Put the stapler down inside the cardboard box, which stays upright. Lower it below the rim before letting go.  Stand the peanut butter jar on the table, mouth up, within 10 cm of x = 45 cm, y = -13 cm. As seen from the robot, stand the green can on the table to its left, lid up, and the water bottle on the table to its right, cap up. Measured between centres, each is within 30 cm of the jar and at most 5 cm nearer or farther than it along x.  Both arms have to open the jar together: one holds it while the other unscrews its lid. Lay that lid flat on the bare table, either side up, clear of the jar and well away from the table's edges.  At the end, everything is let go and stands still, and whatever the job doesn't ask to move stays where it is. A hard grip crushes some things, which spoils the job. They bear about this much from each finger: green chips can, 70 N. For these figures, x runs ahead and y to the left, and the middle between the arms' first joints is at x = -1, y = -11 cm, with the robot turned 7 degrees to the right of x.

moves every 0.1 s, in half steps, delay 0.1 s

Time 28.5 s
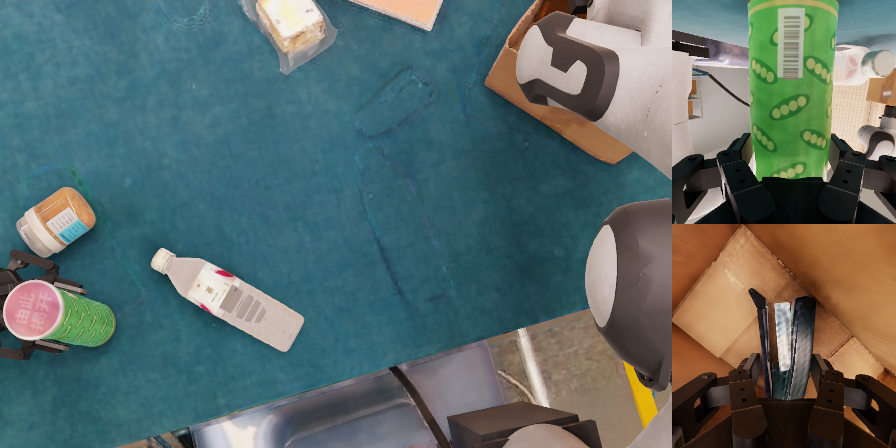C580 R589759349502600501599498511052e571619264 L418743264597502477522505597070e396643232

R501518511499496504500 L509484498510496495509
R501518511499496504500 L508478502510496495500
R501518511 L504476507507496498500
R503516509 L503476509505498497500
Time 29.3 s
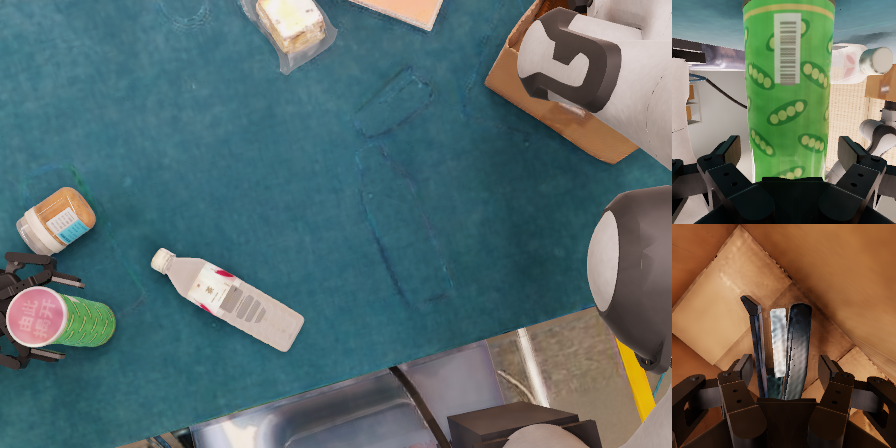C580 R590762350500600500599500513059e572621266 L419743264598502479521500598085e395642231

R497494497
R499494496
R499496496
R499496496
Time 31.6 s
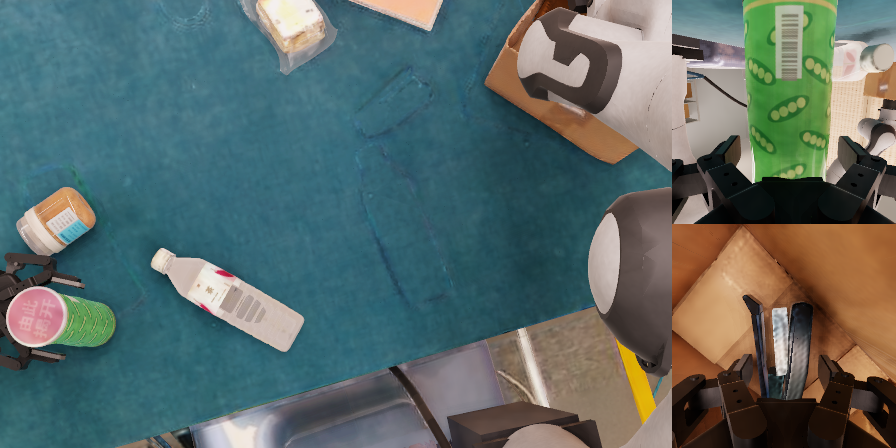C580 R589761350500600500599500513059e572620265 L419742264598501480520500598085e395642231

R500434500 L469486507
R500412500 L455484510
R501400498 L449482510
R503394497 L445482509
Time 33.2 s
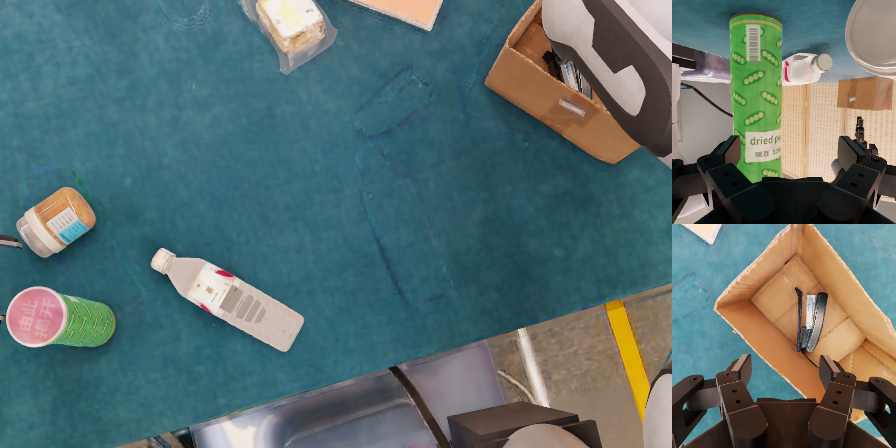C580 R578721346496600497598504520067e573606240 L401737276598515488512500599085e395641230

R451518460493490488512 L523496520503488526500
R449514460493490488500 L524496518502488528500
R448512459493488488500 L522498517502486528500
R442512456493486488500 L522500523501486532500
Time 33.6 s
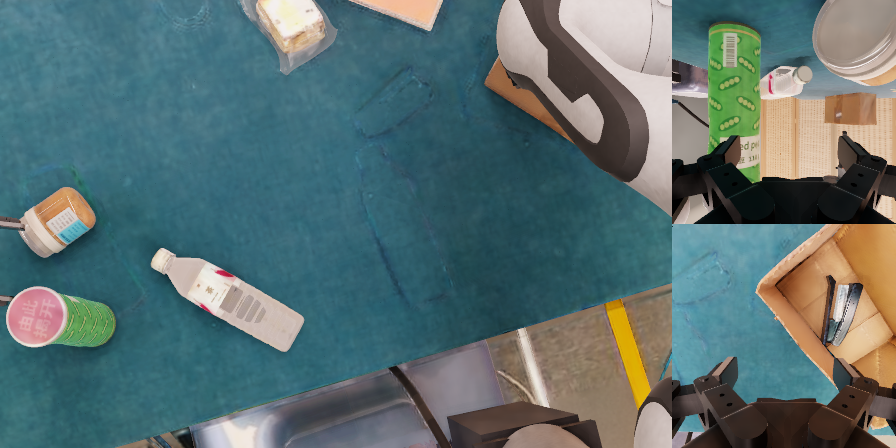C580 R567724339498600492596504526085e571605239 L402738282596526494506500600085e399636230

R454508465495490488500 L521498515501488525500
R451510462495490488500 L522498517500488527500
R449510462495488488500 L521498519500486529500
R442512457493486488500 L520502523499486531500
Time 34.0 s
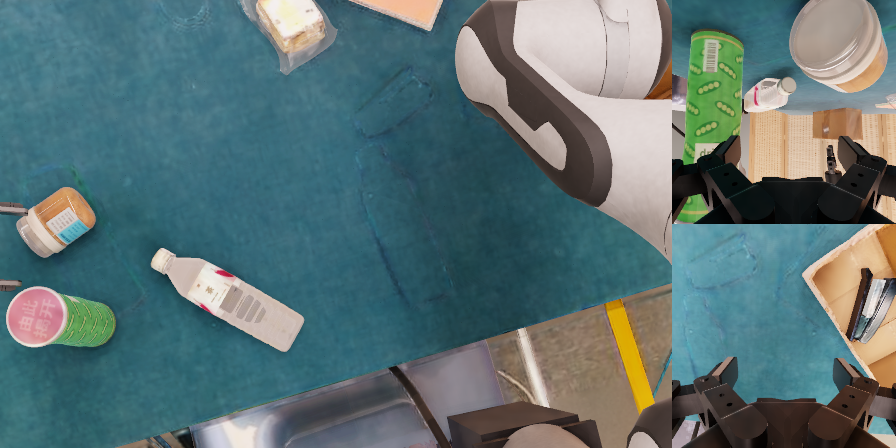C580 R557726333499599489594505532085e569605237 L403739287593536499501500600085e403631229

R454508465495490488500 L519498514500488527500
R450510466496488486500 L519496514500488527500
R448510465496488486500 L518498516500488529500
R441512461496486486500 L517500520499486531500
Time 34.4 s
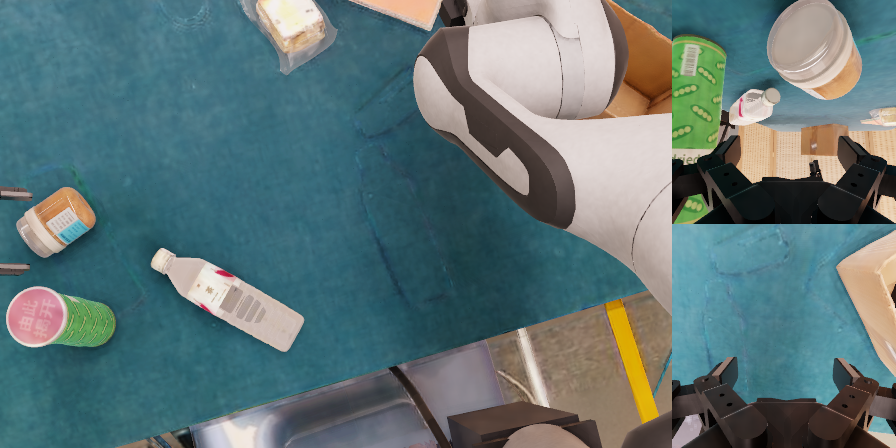C580 R547728327501599485592505539085e568605236 L404740293589546504495501600085e408627229

R455510470498490487500 L517498512498488527500
R453510467500488487500 L519496508498488527500
R452512465500486487500 L515496505498486529500
R443512460500484487500 L513498504497484530500
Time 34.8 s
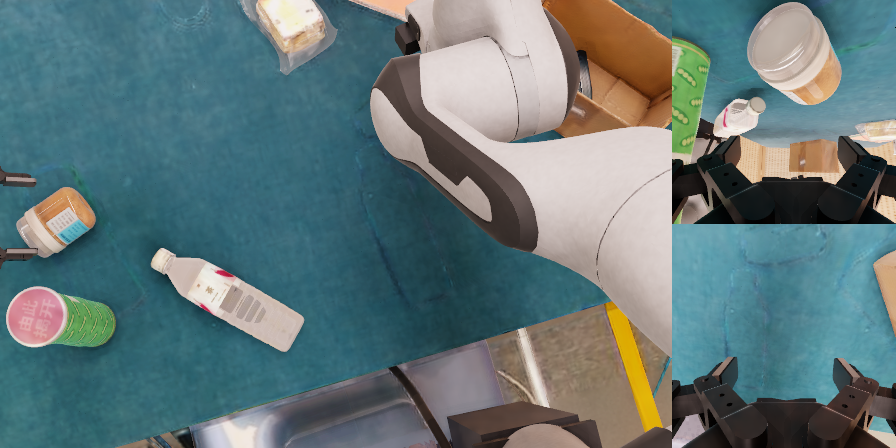C580 R537730321504598482589505545085e565605235 L405741298583555508489501599085e412623228

R455510468502488488500 L513496498498486527500
R452510467503486489500 L513494491499486525500
R450510464503484490500 L510494486498486527500
R443510460505482491500 L508494486498484529500
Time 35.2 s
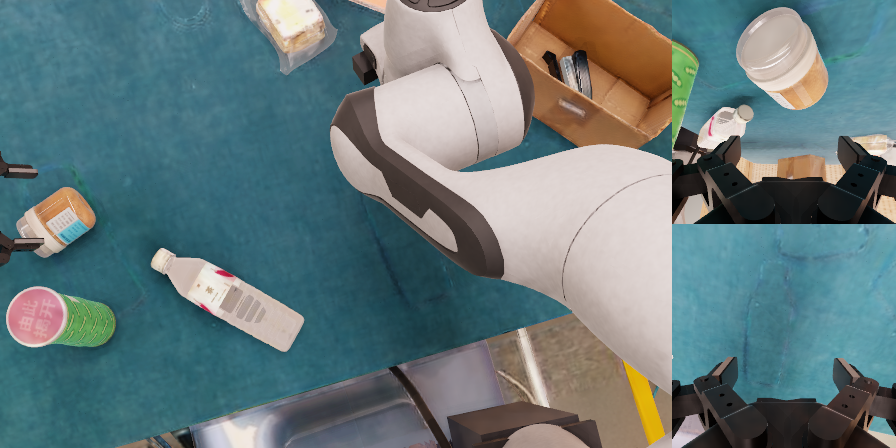C580 R526732313507598480585505552085e563605235 L406741301575564513481502598085e417619226

R455508470507486492500 L510494482497486524500
R451508469507486492500 L512492483497486524500
R447510467509484492500 L510492482496484526500
R440512463508482494500 L507494483495482530500
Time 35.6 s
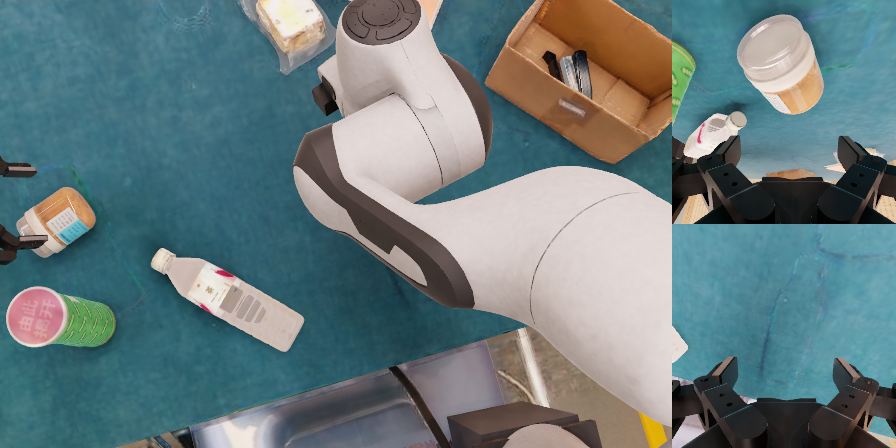C580 R518733307509597480581505558085e561605233 L406742301569570516475502597085e421616224

R450512472510486495500 L510492482496486526500
R446512471510486495500 L510490480497486524500
R442514472510484495500 L508490480496486526500
R435516468510482495500 L506492481494484527500
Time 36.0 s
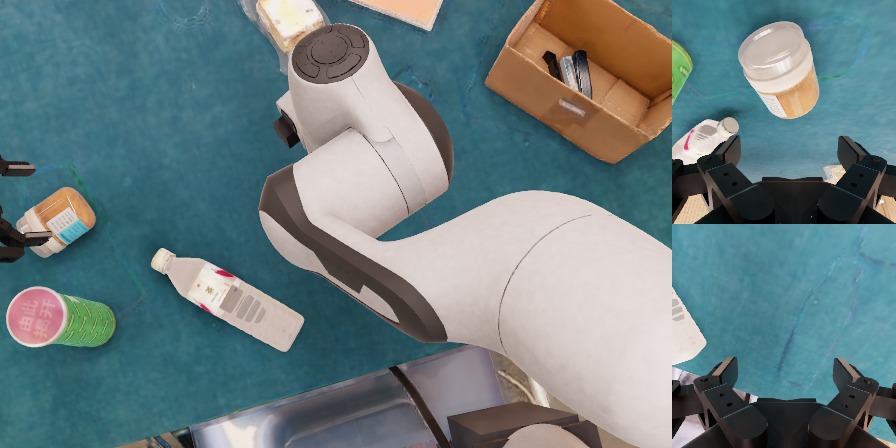C580 R508735299511597481576504565085e559605232 L406742302560577519468502595085e425613222

R444516477509486497500 L508492480495488524500
R440518476509486497500 L508492480494488525500
R437522475509484497500 L507494477494488527500
R427526472507482496500 L503494476491486529500
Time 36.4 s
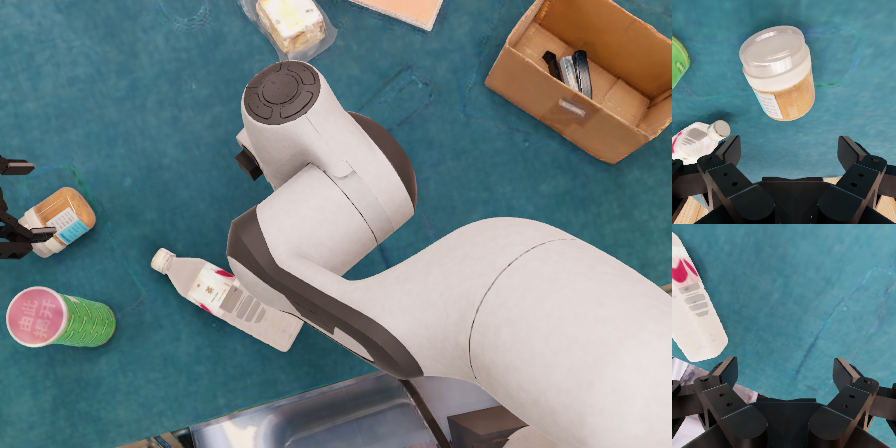C580 R499735292512598482570504571085e557605231 L406742303552583521460502592085e429611220

R437526479507486496500 L504494474493490525500
R433530480507486496500 L504492472490490526500
R427532480507484496500 L502492473489490528500
R416532479507482496500 L502492473489488530500
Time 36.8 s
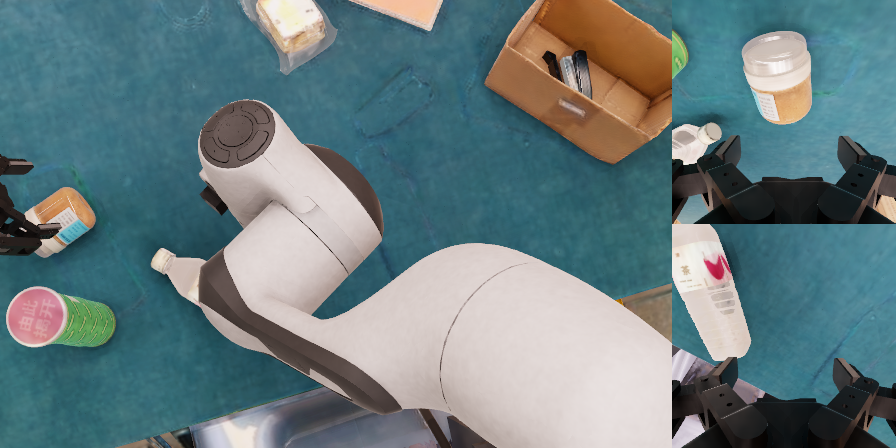C580 R490736283514598484563504577085e555605230 L406742304542588521451503587085e432610218

R424530488507486496500 L503490476493492525500
R419530486507486496500 L504490474493492525500
R417532485507484498500 L501492475490492526500
R413532484507484498500 L499494475490492526500
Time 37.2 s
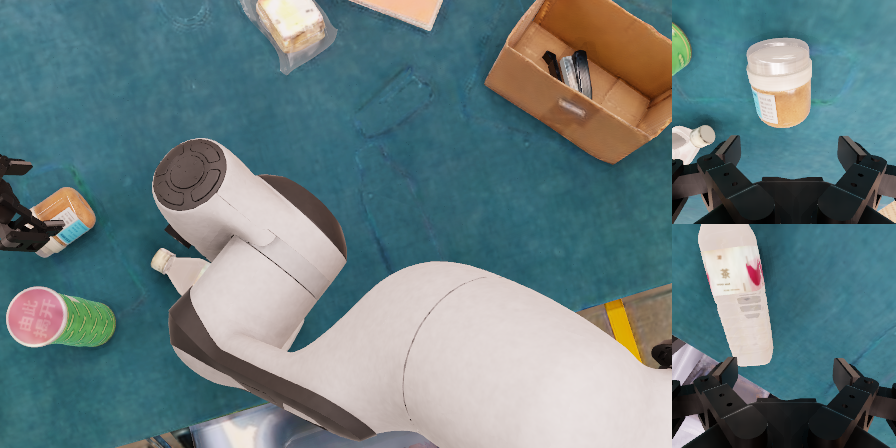C580 R482738277515598486557503582085e552606231 L406743304534592519446503584085e434609218

R420530488505486497500 L503494478491494524500
R429536493505490497500 L503500478494496521500
R439540501505492497500 L501504477497498518500
R450542506507494498500 L499506475497500516500
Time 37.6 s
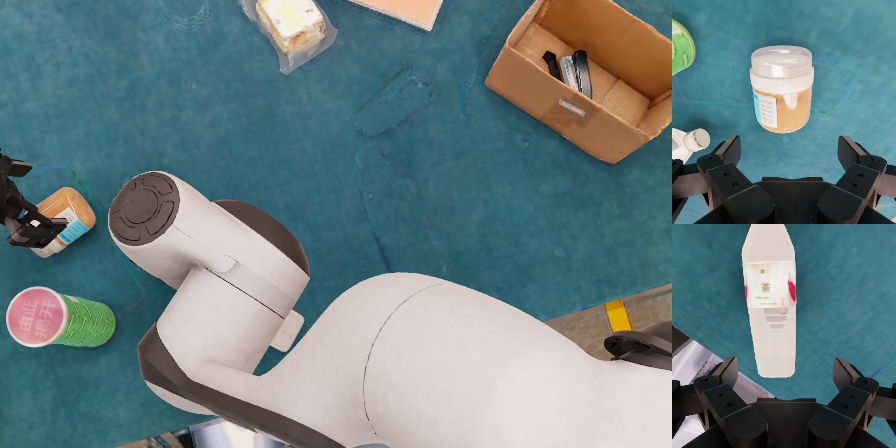C580 R474740272516598487551503586085e548608232 L406743304527595516441503580085e436608218

R453542509507494498500 L499508475497500516500
R457538510507496498500 L498508479497502516500
R461534513506496500500 L498506480498502514500
R464532516506498500500 L499510483498504512500
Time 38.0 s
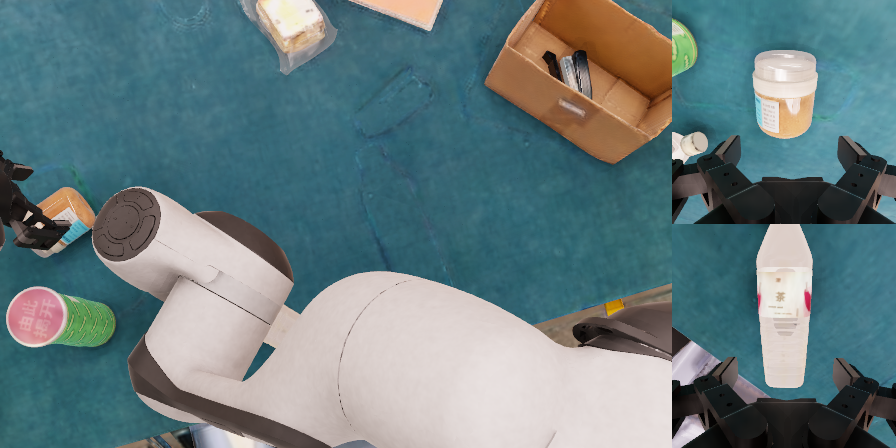C580 R471743270518598487549503587085e545609234 L406745303524596515438503579085e436608218

R470534518506498500500 L497514482499504510500
R471536519506500500500 L495518482501504511500
R473536519506500500500 L494520484501504511500
R473532519506500500500 L496516484501506511500
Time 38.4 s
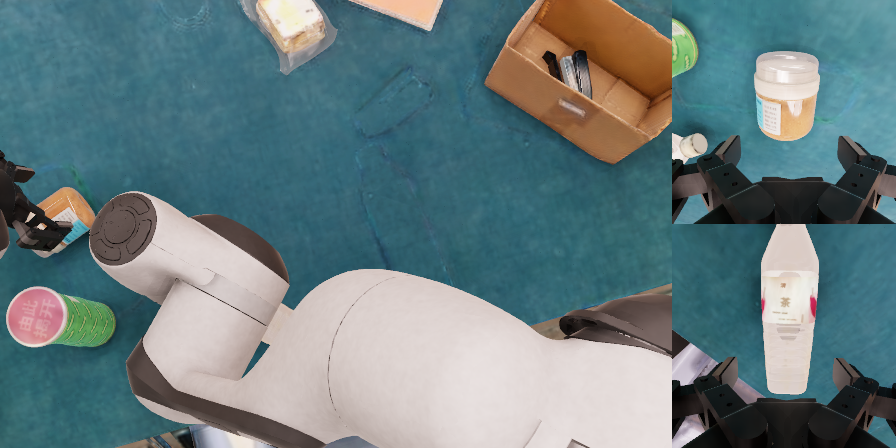C580 R470745269517598487548503588085e543610236 L406746303523596515438503578085e436609218

R473526519506500500500 L498512487501506511500
R473522519506500500500 L499506489502506509500
R473520519506500500500 L499504489502506509500
R475518520506500500500 L499504489502506509500
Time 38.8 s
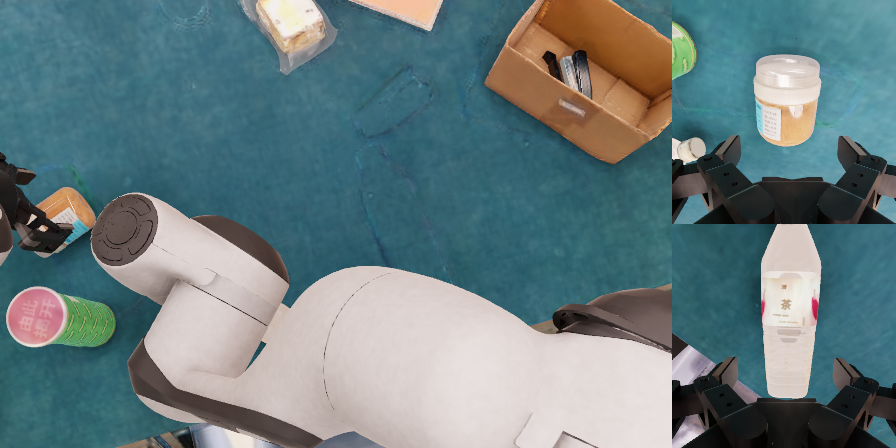C580 R469746269517598487548503588085e542611236 L406747303523596514438503578085e436609219

R475520520507500498500 L499504489502506509500
R478518516 L500502487500506508500
R483516509 L500500487500506506500
R490510505 L498496491
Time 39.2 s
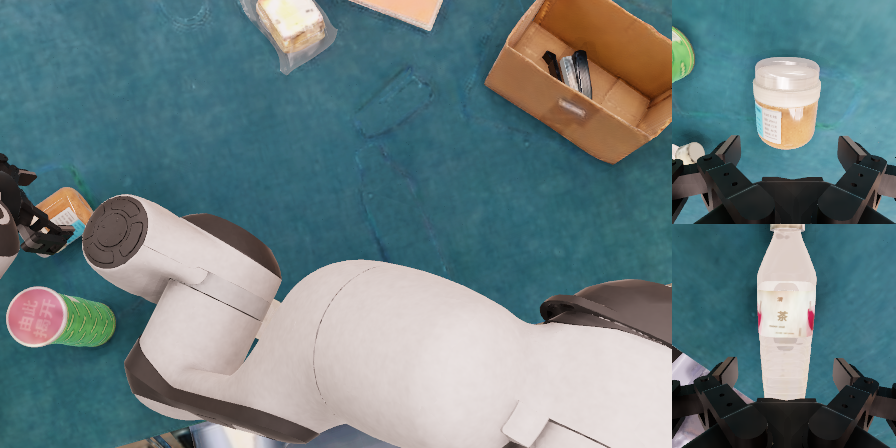C580 R467748271518598490548500588085e541612238 L406748302520597514439501579085e436609219

R497504503 L498494493
R502496501 L499492496
R504492501 L501490498
R506492500 L501492498
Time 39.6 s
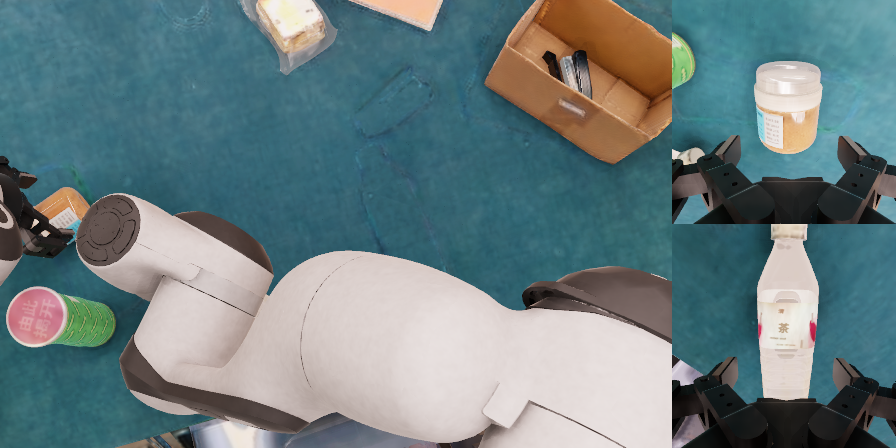C580 R465750272518598490548500588085e539614240 L406749301519597514440500580085e436609219

R506492500 L502494499
R506492500 L502496499
R506492500
R507492498
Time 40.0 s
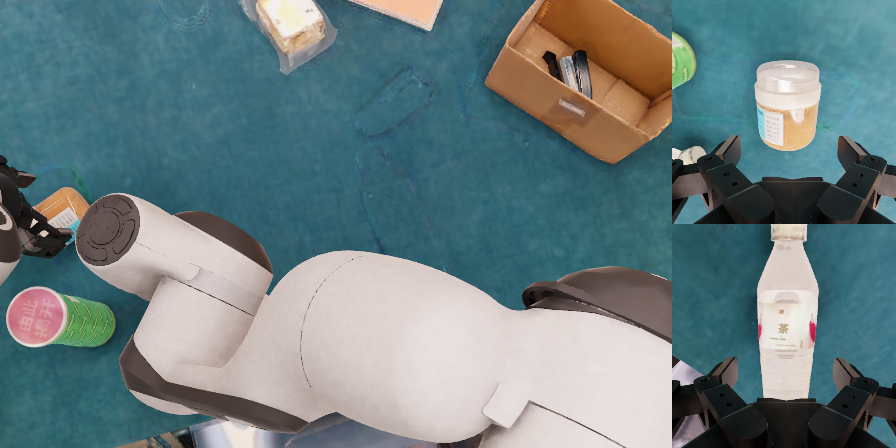C580 R465750272518598490548500588085e539614240 L406747301519597515440500580085e437608218

R507492498
R507494498
R509496498
R509498497
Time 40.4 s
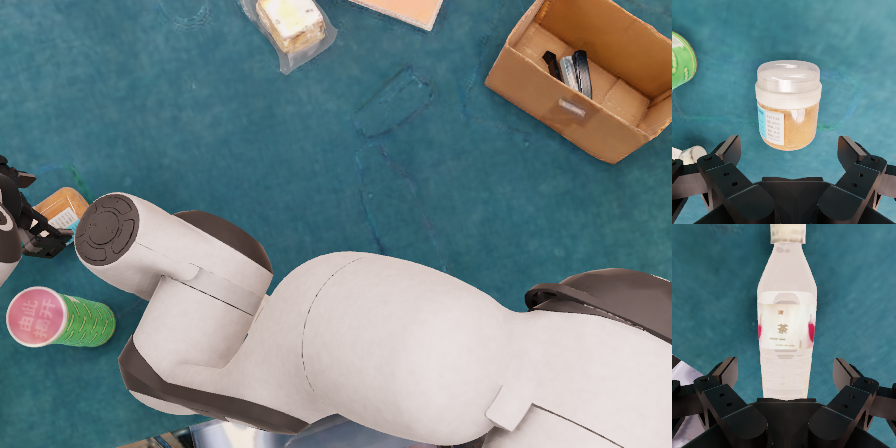C580 R465749272518598490548500588085e539613239 L406747301519597515440500580085e437608218

R509500497
R507500496
R504500499
hold
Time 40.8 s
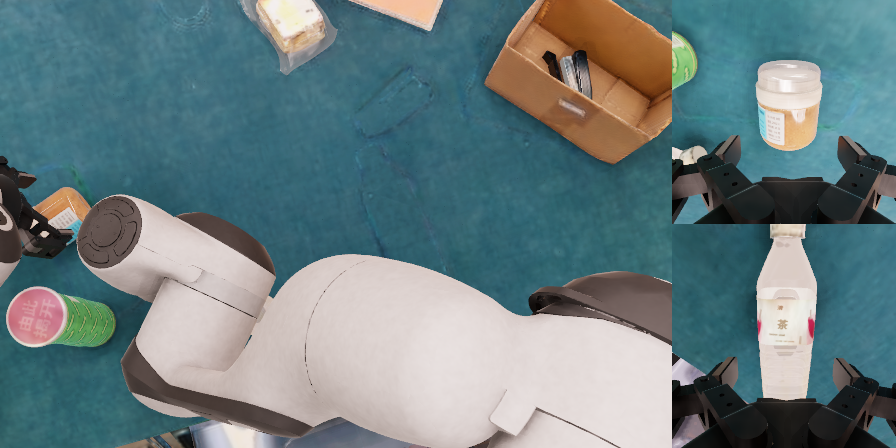C580 R466749271518598490548500588085e540613239 L406747301519597514440500580085e437608218

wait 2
R499508502 L501508502
R499516502 L503516505
R500538500 L505536506
R499560502 L508558509
R498578501 L508576509
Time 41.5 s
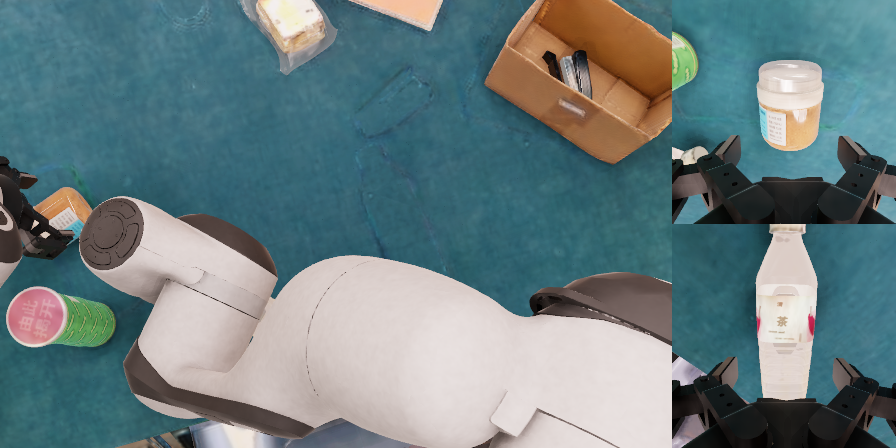C580 R468750271519598491547499588085e539614240 L407749301519597514441501581085e436609219

R491590503 L505586512
R487588502 L504582516
R485580502 L503572518
R482564503 L500552521
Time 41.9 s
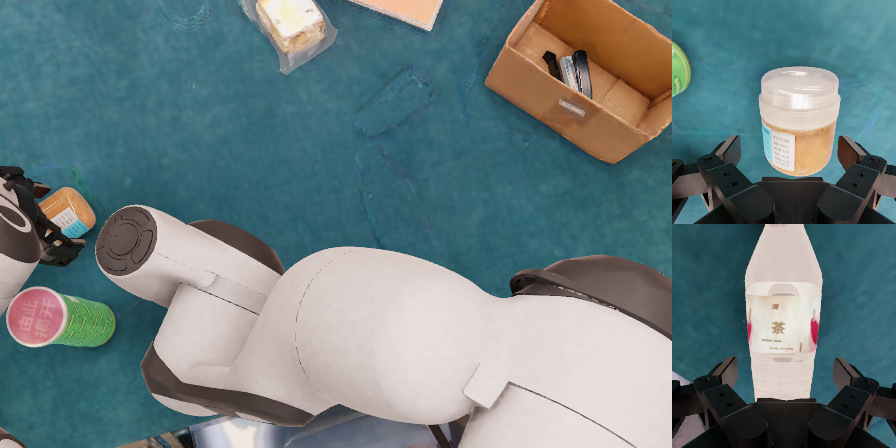C580 R469758271519598490547499588085e537616242 L408758299519597512441501581085e434612224

R482548505 L499538525
R480534504 L499526525504496499500
R479526506 L497520524504496499500
R477522506 L497516522504496499500
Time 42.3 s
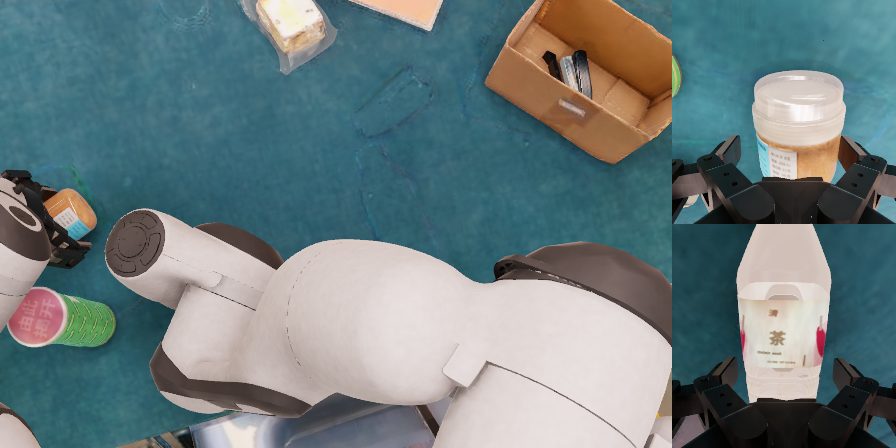C580 R469762271520598490547500588085e535618245 L408761299519597512442502581085e433614227

R479522506 L497514522504494499500
R479522506 L497514522504494499500
R482522505 L497514522504494499500
R484518504499502502460 L497514518504496499460
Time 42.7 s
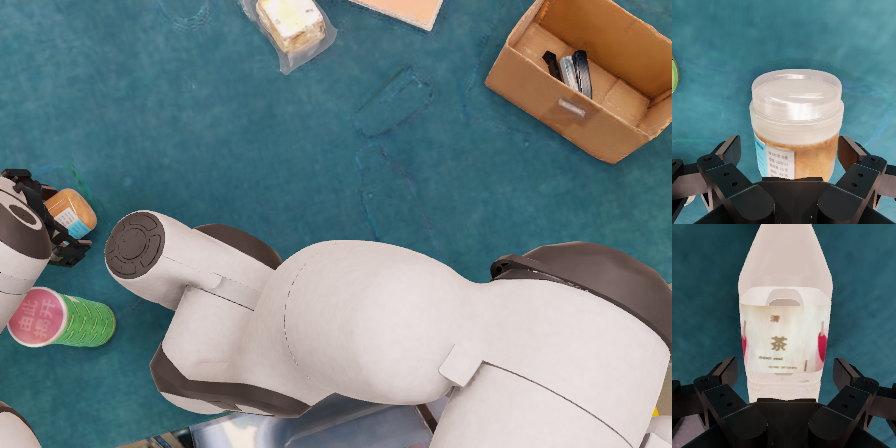C580 R468763271519598490548500588085e534619245 L408762300519597513441501581085e433614228

R489512503499502502460 L497514511502498499460
R494504505499502502460 L496510505500500500460
R499498504500500500460 L496504501500500500460
R502494501500500500460 L496504499500500500460
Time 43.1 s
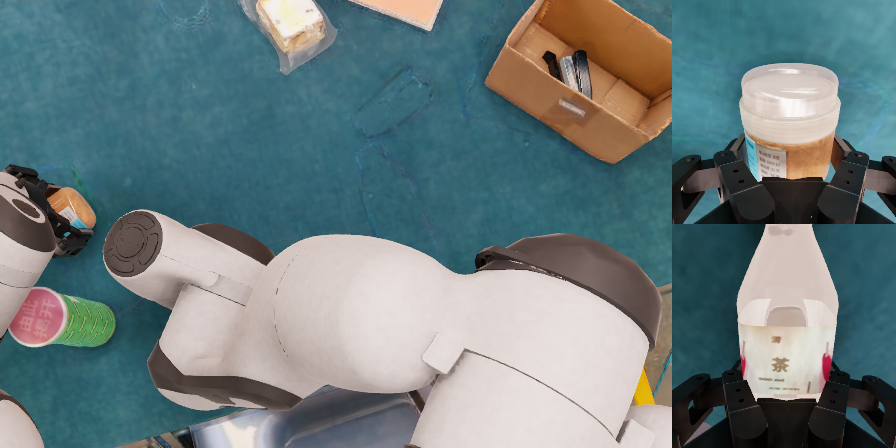C580 R466766271518598490548500588053e532621246 L408763303519597515440500580067e432615229

R504496499500500500460 L499504498500500500460
R504496499500500500460 L499504498
R504496499 L499504498
R504496499 L499504498
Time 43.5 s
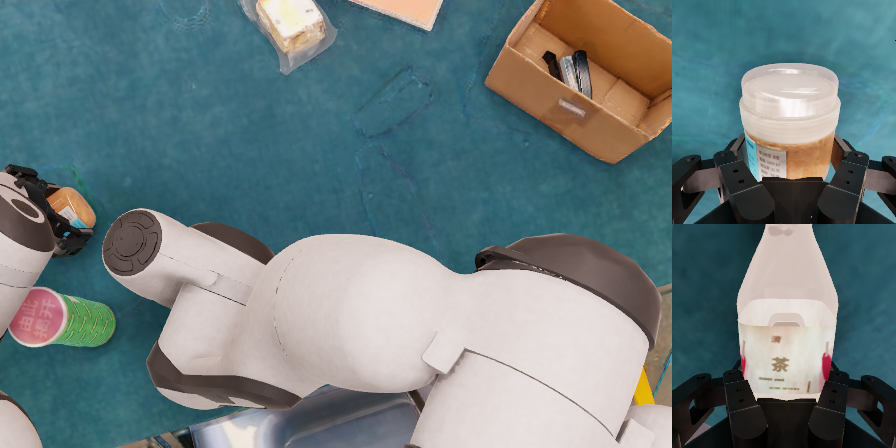C580 R466766271518598490548500588053e532621246 L408763303519597515440500580067e432615229

R504496499 L499504498
R504496499 L499504498
R504496499 L499494498
R504496499 L499484498
R504496499 L499470498494500507490
R504496499 L497458497490500512490
R504496499 L499452498490500514490
R504496499 L503446497487498515490
R504496499 L508442494487498517490
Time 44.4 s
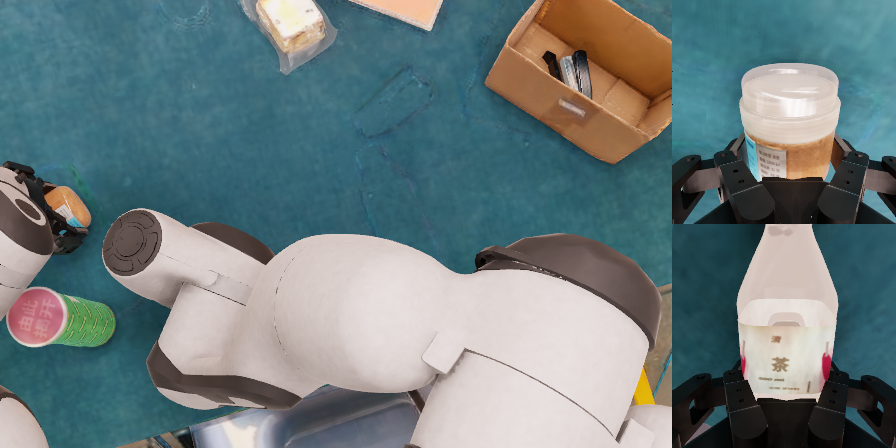C580 R466766271518598490548500588053e532621246 L406762303515598511441500581067e433615229

R504496499 L509440490485498516490
R504496499 L510440488487496517490
R502496499 L510440488487496517490
R501496498 L508440486486496519490
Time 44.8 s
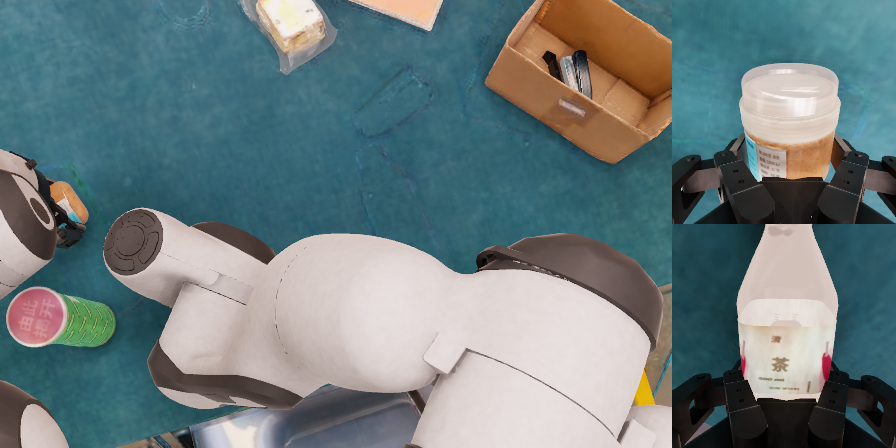C580 R467766272518598490548500587053e532620246 L406759304507600505441500581067e437614229

L508446486488496513490
L508452486493510508490
L507458485496524505490
L503464484497558503490
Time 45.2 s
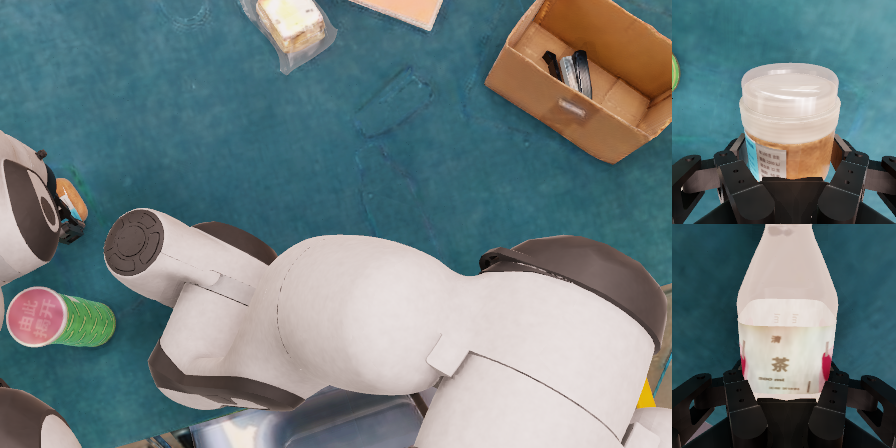C580 R467765272518598490548500587053e533620246 L407757304501600501445500583067e439613228

L503464482497590503490
L503464482497620503490
L503464484497636503490
L503464484499646502490
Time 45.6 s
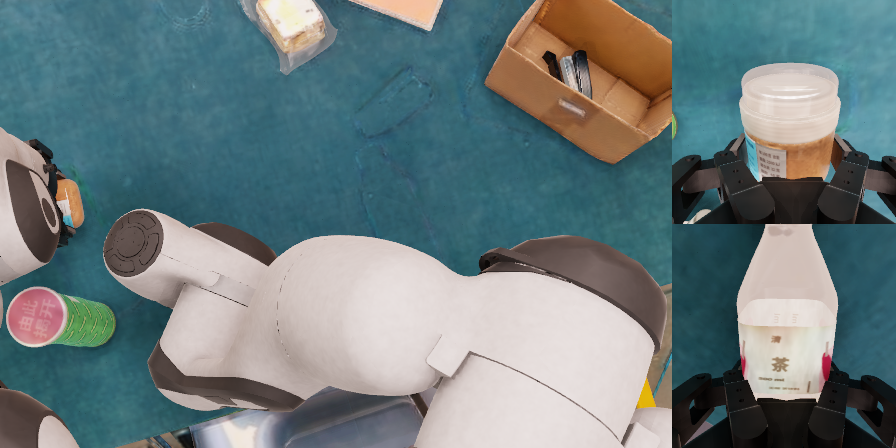C580 R467765271518598490548500588053e533620246 L407757304501600501486499599067e439613228

L503464484499650502490
L501462484499652504490
L500462485499654504490
L500462485499654504490
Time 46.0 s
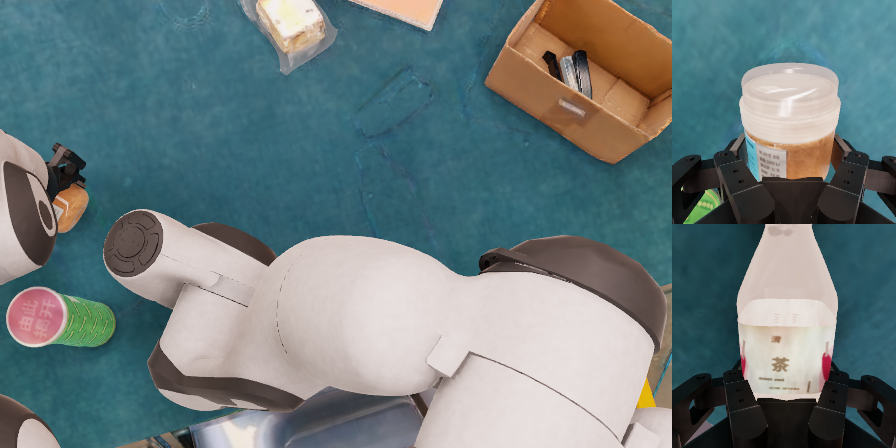C580 R467765271518598490548500588053e533620246 L407757304502600501559498581067e436613227

L502462486499654504490
L500462485498654506490
L499462483498654506490
L499462483498644506490
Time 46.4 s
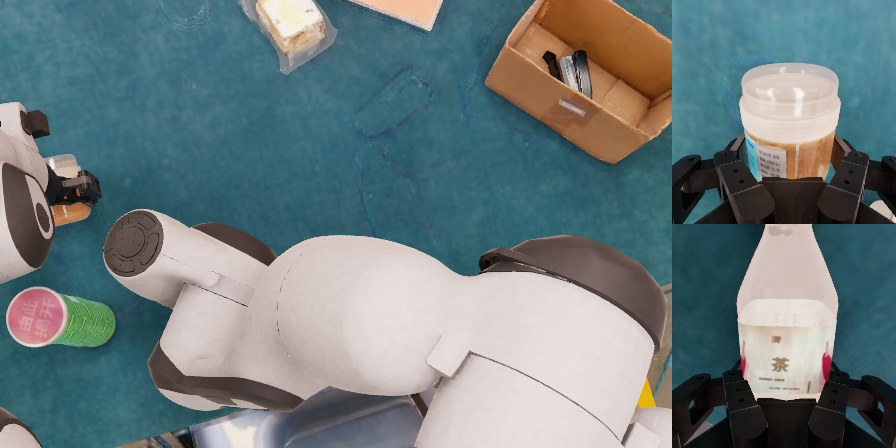C580 R467765271518598490548500588053e533620246 L407757304502600501599498514067e434613226

L499462483498636506490
L497464482498606506490
L497464482498580506490
L495466482496548507490
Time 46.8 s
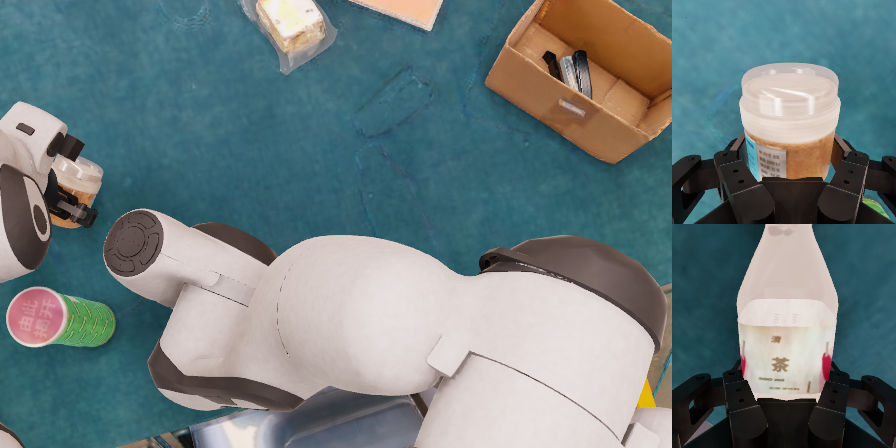C580 R467765271518598490548500588053e533620246 L408757305503600502587498451067e432613225

L496466480496526507490
L498466480496514507490
L497466482496508507490
L495466482496504507490
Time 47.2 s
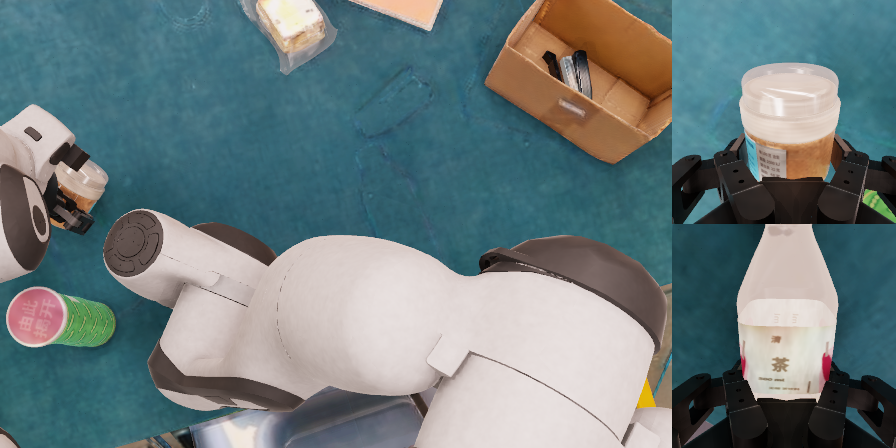C580 R467765271518598490548500588053e533620246 L408756305503600502579499439067e432613225

L495466482496504507490
L494468484498500506490
L496472486
L500482487
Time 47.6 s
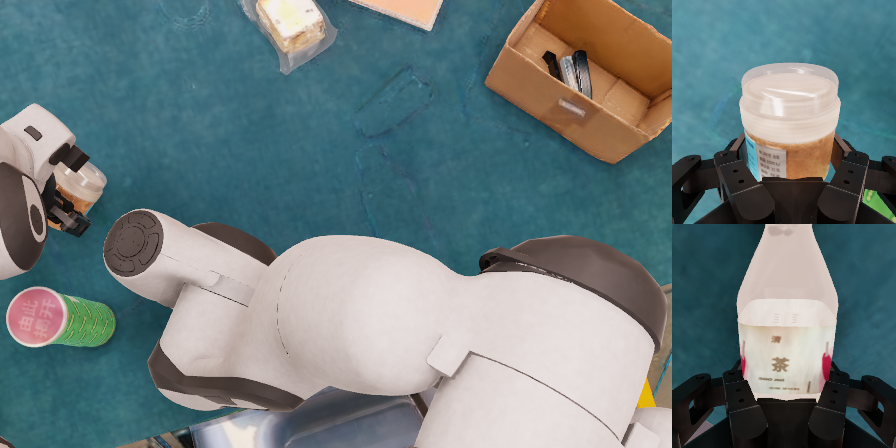C580 R467765271518598490548500588053e533620246 L407754304501600500577499436067e433612223

L502494488
L503502490
L503508497
L501508502
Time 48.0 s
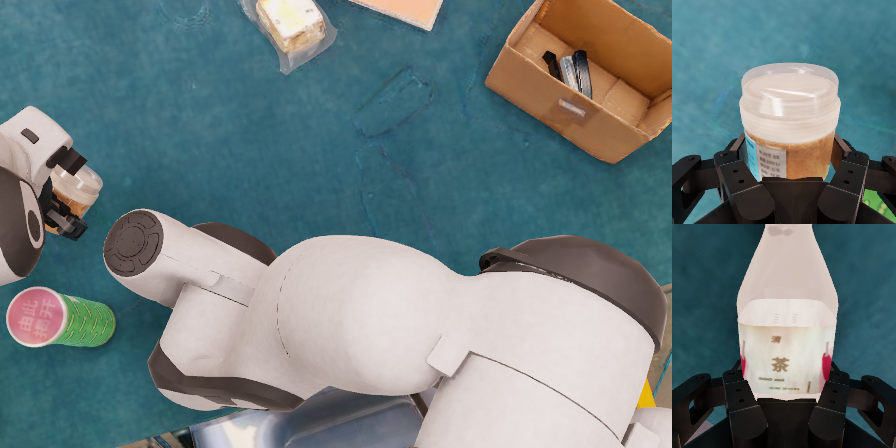C580 R467765271518598490548500588053e533620246 L407751302500600500578500437067e434610221

L498506506
L497504510
L497504510
L497504510
L498504508
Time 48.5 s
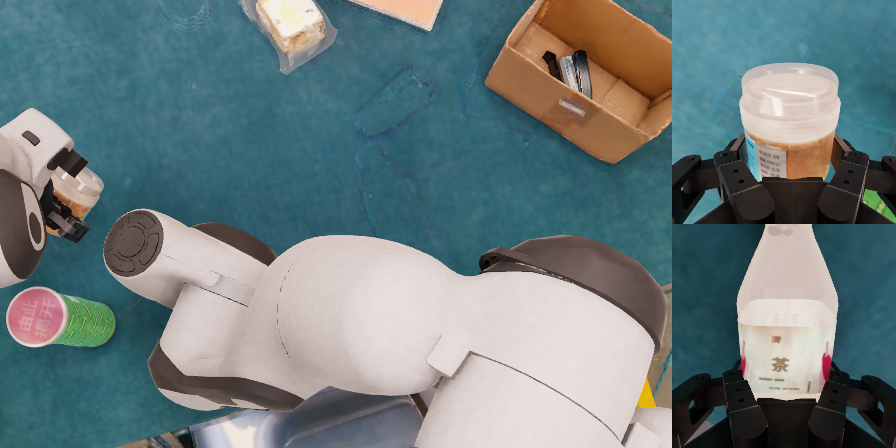C580 R467765271518598490548500588053e533620246 L407752301500600500578500438067e434610221

L498504506
L499504504
L501506504
L501506504
L501504504
L501504504
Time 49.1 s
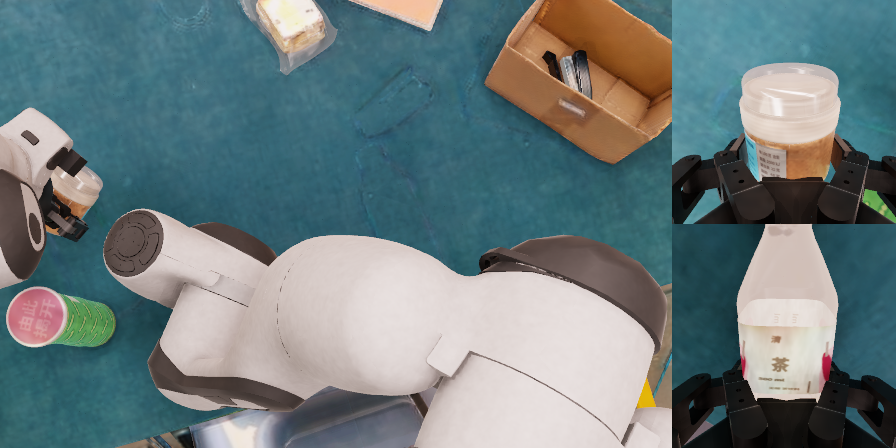C580 R467765271518598490548500588053e533620246 L407752302500600500578500438067e434610221

L501502504
L501500504
L501498504
hold
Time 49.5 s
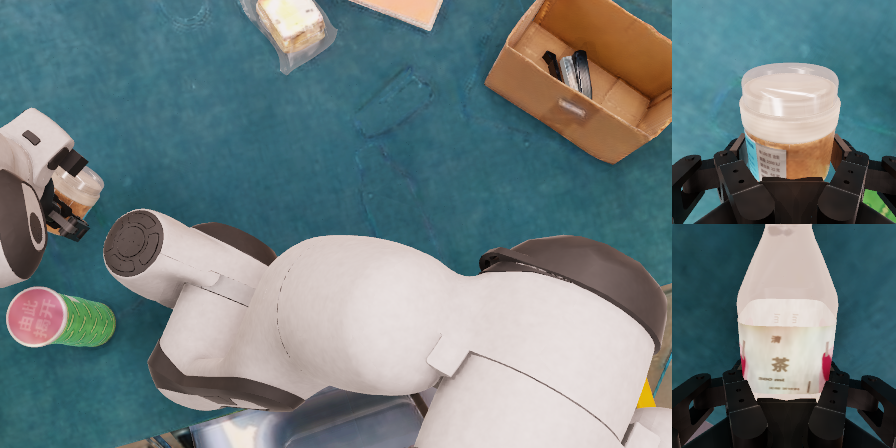C580 R467765271518598490548500588053e533620246 L407752302500600500578500438067e434610221

hold
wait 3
R500492500 L501500498501506498490
R500484500 L502500499503510497490
R500462500 L506500500507522492490
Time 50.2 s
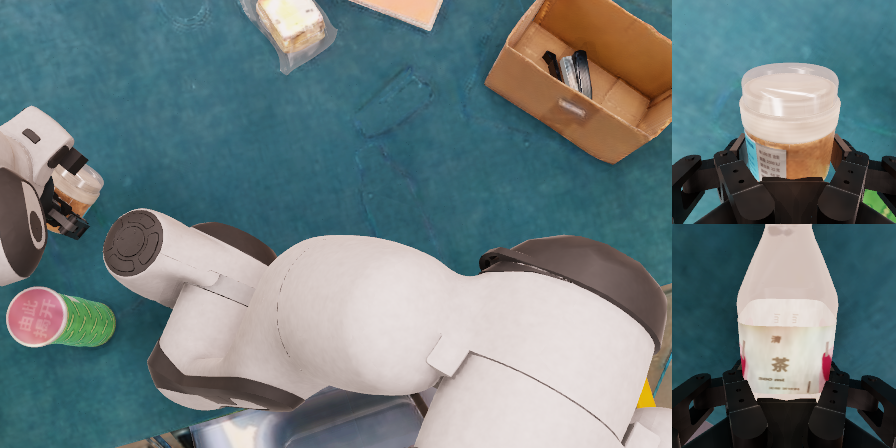C580 R467765271518598490548500588053e533620246 L407752302500600500578500437067e434610221

R501440498 L511500499512532487490
R506428502503508505490 L515502498516538482490
R509420505506516508490 L518502495516540480490
R518428510512528514490 L517504491516542480490
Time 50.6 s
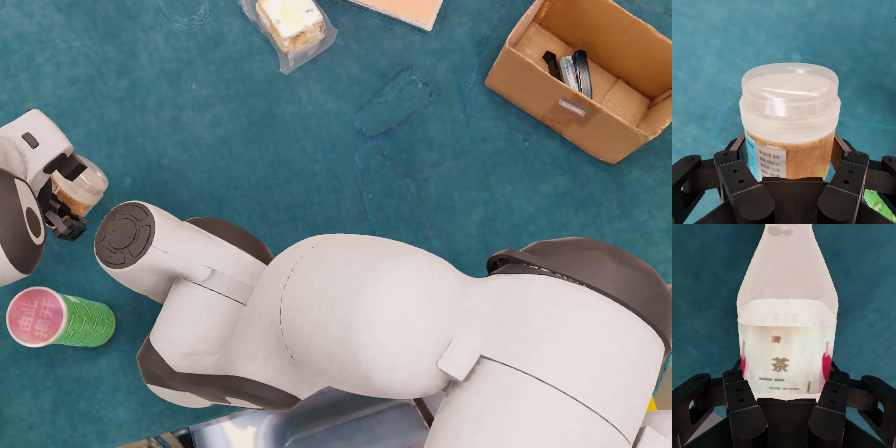C580 R465760272517598489550502587053e535618245 L409752304506600504568499426067e433611221

R528440511516538517490 L519502491516544480490
R535454508521546519490 L519502491517544478490
R536462507523550521490 L522500490515544477490
R536466507525552522490 L522500490513544477490
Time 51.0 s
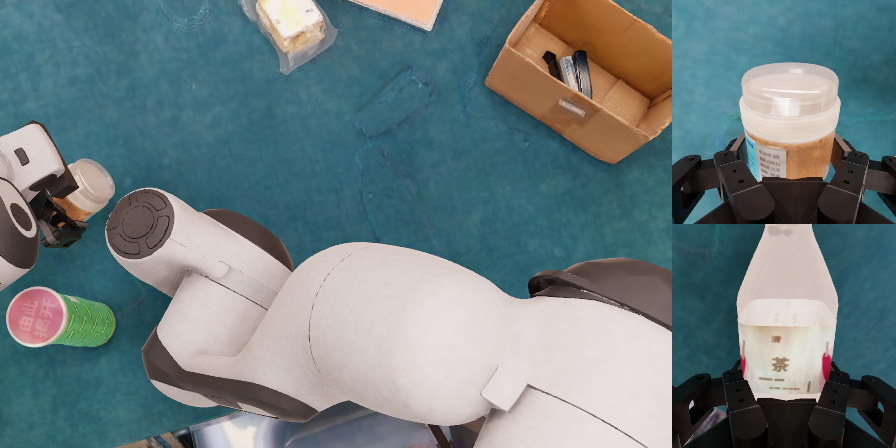C580 R465753275508599492563501578053e540614241 L410752304516598509550500413067e430611220

R535464508527552521490 L524498490512544474490
R534462510527552521490 L524496497510544474490
R534460512530552519490 L522496503509544471490
R532460512533550516490 L523496507509544471490
